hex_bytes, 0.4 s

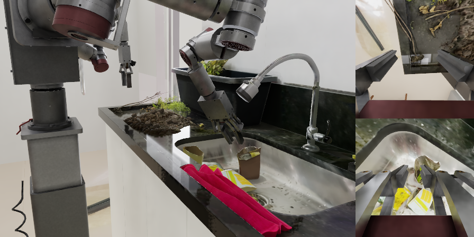R 195 317 1002, 48 81 34, 77 -20 -61, 27. L -249 206 1499, 4 100 -2, 39 -3 -92, 82. Camera 326, 0 24 97, 100 0 0

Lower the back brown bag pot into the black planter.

8057F983F7F68047FBAA6800800800800800800015
